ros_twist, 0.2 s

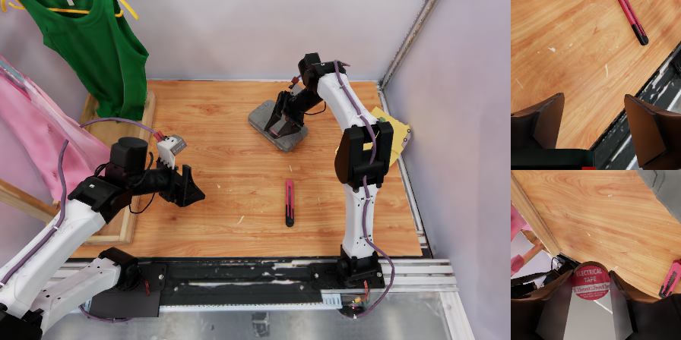R 404 -102 146, 0 62 -79, -24 -76 -60, 41. L 201 120 165, 40 -70 -59, -58 -69 43, 70. Camera -101 -30 844, 47 -2 -88, -1 -100 2

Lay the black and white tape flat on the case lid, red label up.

right_twist: {linear: {x: 0.070, y: -0.032, z: -0.028}, angular: {x: -0.49, y: -0.48, z: 0.28}}
right_gripper: {position: 0.030}
left_twist: {linear: {x: 0.000, y: -0.002, z: 0.003}, angular: {x: -0.02, y: 0.01, z: 0.02}}
left_gripper: {position: 0.070}
